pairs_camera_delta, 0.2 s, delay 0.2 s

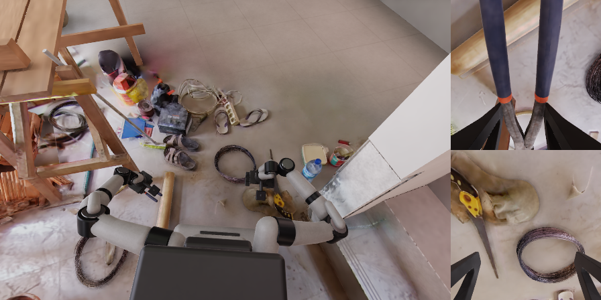R 160 174 1162, -4 52 86, -100 -9 1, 89. L -414 199 1209, -3 53 85, -54 71 -46, 38. Camera 1415, 3 -52 -85

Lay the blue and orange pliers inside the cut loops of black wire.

R: position x=+0 y=+0 z=+0 rotation rx=+0.0 ry=-0.1 rz=+0.0 | L: position x=+1 y=-2 z=-1 rotation rx=+0.1 ry=+0.2 rz=+0.1 grip=-38
